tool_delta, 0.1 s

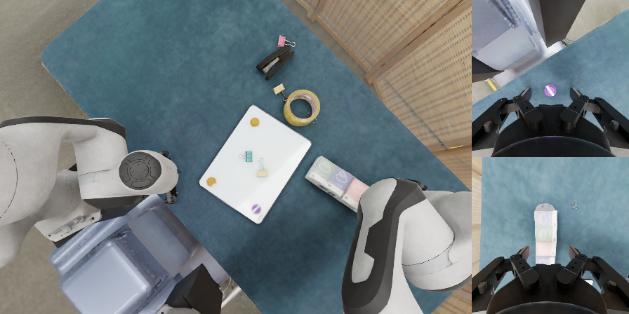R 371 704 -50, 0 100 1, -53 0 -85, 85. L -191 822 25, -6 100 -1, -21 0 98, 85. Camera 841, 0 99 11, 100 0 0

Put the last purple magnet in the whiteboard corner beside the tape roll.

R500500500500500500501 L500500498500500499499
